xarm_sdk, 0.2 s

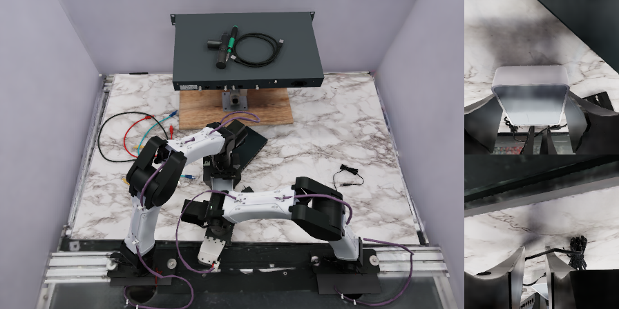R 120 57 18, 0 0 -100, 27 96 0, 23. L 259 64 18, -1 0 -100, 3 -100 0, 70. Camera -156 40 965, 49 -1 -87, -2 -100 0
right.set_servo_cartesian([120.1, 57.3, 17.8, 179.9, 0.0, 164.6])
right.set_gripper_position(220)
left.set_servo_cartesian([259.0, 63.5, 17.6, 179.8, 0.7, 1.7])
left.set_gripper_position(658)

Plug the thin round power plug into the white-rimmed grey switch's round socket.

right.set_servo_cartesian([119.8, 54.9, 15.9, 180.4, 0.0, 164.5])
right.set_gripper_position(223)
left.set_servo_cartesian([257.2, 65.4, 13.7, 180.3, 1.2, 1.8])
left.set_gripper_position(554)
